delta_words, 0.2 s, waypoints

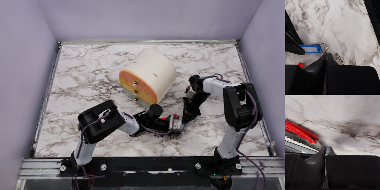R 203 940 382, -39 89 -24, 92 36 -16, 4. L 174 925 323, 94 32 -11, -14 7 -99, 4. Camera 965, 0 87 49, 100 0 0

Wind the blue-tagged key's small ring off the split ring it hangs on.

R left 2 up 3 away 2 tipaway 2 ccw 1 tipleft 4 close 4 L up 6 away 1 tipnear 2 tipright 4 close 3
